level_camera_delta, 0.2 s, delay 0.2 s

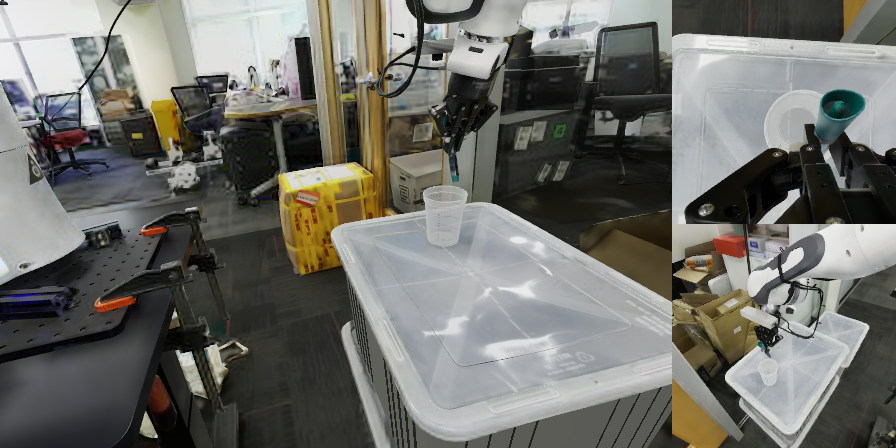R 217 169 704, -10 92 38, 97 0 25, 16. Camera 386, -4 42 91, 100 9 0

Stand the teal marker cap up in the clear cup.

R494543516500500500484
